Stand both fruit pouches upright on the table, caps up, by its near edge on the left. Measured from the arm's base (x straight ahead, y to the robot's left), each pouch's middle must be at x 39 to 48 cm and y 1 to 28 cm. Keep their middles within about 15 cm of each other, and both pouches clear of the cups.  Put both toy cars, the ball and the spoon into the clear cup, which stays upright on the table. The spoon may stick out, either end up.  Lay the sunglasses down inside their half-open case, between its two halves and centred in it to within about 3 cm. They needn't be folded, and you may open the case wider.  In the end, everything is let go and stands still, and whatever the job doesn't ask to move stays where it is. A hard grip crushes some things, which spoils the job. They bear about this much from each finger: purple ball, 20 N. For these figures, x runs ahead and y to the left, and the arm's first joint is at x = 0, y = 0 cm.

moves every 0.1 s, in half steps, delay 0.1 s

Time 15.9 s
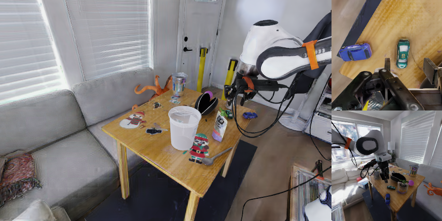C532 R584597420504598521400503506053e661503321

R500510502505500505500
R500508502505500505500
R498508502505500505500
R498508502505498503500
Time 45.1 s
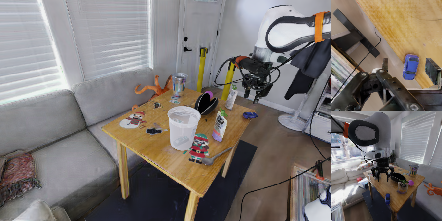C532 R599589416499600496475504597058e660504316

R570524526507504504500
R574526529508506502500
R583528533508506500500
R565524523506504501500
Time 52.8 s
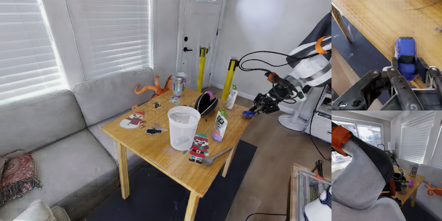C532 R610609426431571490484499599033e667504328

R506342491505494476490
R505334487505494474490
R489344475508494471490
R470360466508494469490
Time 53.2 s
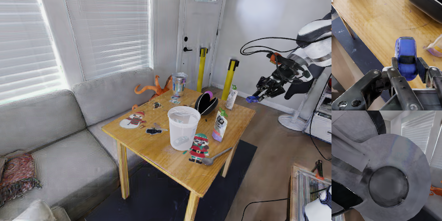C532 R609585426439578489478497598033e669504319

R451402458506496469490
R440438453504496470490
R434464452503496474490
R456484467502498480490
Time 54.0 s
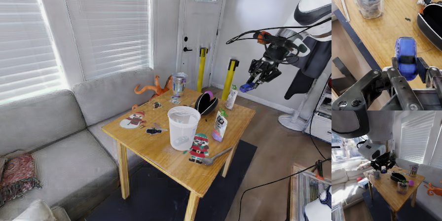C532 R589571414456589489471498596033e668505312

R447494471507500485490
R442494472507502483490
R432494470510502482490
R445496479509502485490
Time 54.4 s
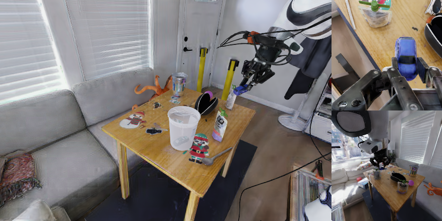C532 R580570407462592489469498595033e666505311

R441496480509500485490
R436496481507500485490
R425496477507500483490
R440498484507502487490
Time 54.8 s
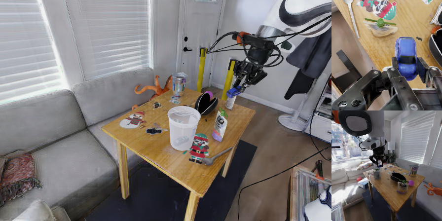C532 R570569402468594490466498594033e664505312

R436498483507502485490
R434496483509500485490
R423494477509500484490
R438494484509500487490
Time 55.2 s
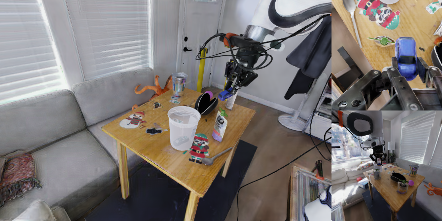C532 R560569397474596492464498593033e660504315

R434494481507500487490
R431494480507500485490
R422492474507500483490
R437494479507500485490
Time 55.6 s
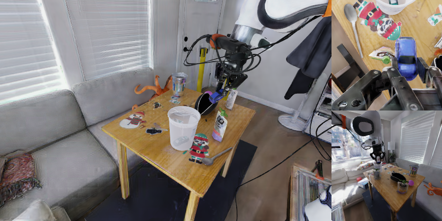C532 R550569392480598494462498593033e656503319

R435494477505500485490
R433492477505500485490
R424490473505500483490
R439492480505500485490
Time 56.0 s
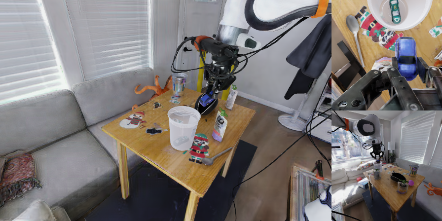C532 R540569386486599496460498592033e650503324

R433492477505500485490
R435492479505500485490
R435490479505500487490
R439492480505500487490
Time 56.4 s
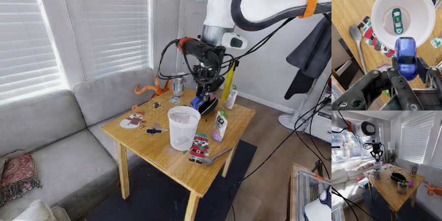C532 R531568381492600497458499591033e644504330

R453492489504500491490
R460492494506502491490
R466492495505502493490
R471492494505502493490
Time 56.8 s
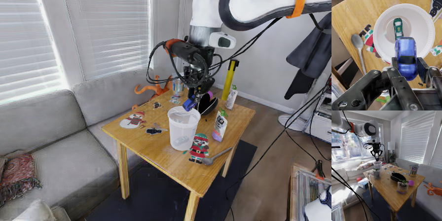C532 R525568379496600498457500590033e638505335

R474492495505502493490
R476492495505502495490
R478492496505502495490
R478492496505502495490
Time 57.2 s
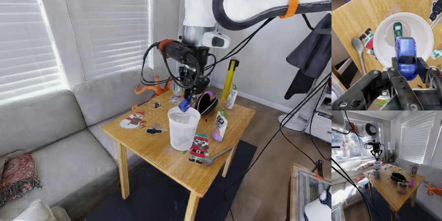C532 R521568377498600498456501590033e635506338

R480494496505502495490
R484494499505502495490
R490494500505502497490
R493494503505504497490
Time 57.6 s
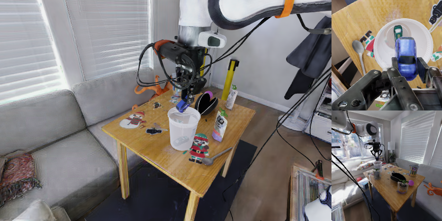C532 R519568376499600498456501590033e633507340

R497494504505504497490
R499494504505504497490
R497494504505502497490
R498496502
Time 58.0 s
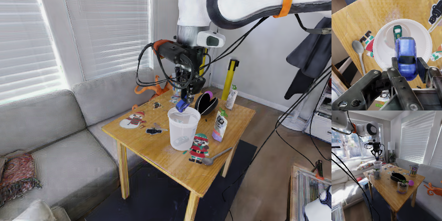C532 R519567377500600499457501590033e633507340

hold
hold
hold
hold
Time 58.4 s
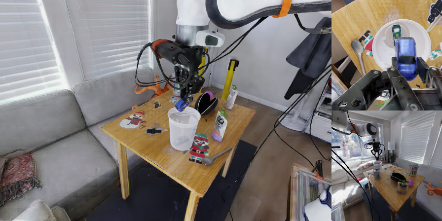C532 R519567377501600500457500590033e632507341

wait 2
R500528500
R500558500
R498586500
R498600500
R500596500
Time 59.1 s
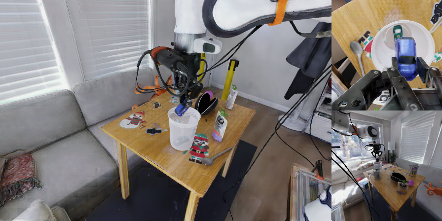C532 R518575377502600499457502590033e631507341

R502582500
R504556501505502505490
R504544501505502505490
R504536503505502505490
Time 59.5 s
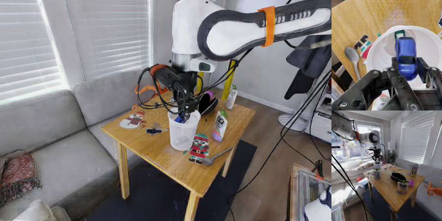C532 R518585376503600499457502590033e630508342

R504534503505500505490
R505532503503500505490
R505530503
R503528505
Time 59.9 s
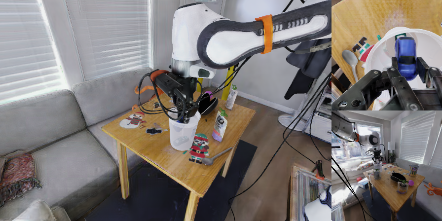C532 R518589376502600499457502590033e630508342

R503528505
R503528505
R503524507
R503518507503502505490
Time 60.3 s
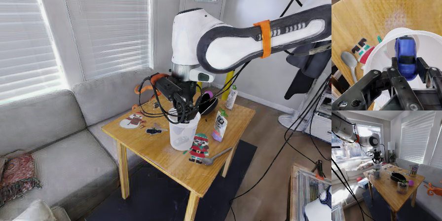C532 R518592376502600499457502590033e630508342

R503514507503502505490
R503510507503502505490
R503510505503502505490
R503510505503502505490
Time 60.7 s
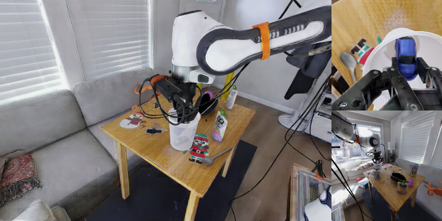C532 R518593376502600499457502590033e630508342

R505508503
R508502502
R508496500
R506494499
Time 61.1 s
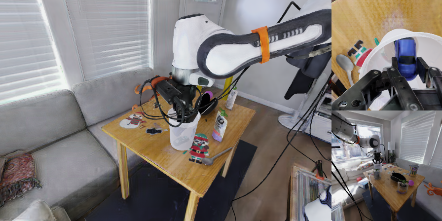C532 R518594377501600500457500591033e631508342

R504494499
hold
hold
R498502498
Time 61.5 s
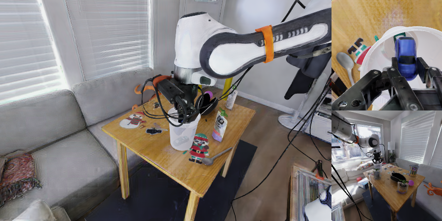C532 R519593377500600501458499591033e632507341

R496502497
R496502497
R496502497
R496502497
R496502497
R496502497
R496502497
R496502497
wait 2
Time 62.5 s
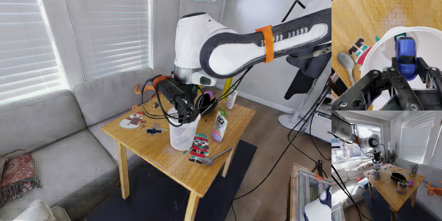C532 R519593377500600500458500591033e632507341

hold
hold
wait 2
R498498502500498500514
R498498502500498500508
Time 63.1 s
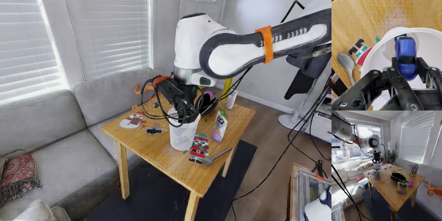C532 R518594376500600500458500591033e632507341

R498498502500498500508
hold
hold
hold
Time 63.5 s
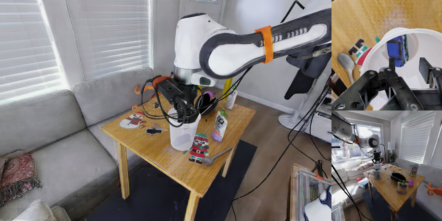C532 R518594376500600500458500591041e632507341

hold
hold
hold
hold
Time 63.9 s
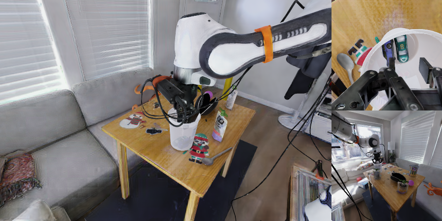C532 R518593377500600500457500590041e631507341

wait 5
R502474500
R502448500
R504408499
R505378497500498502500
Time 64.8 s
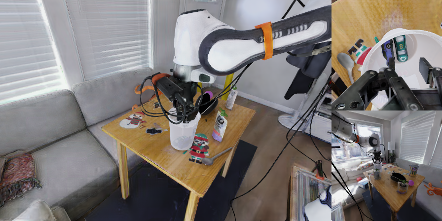C532 R517589377500600500457500590041e632507341

R532392484497496505500
R561416471495496507500
R578448468495496507500
R596474468496496507500
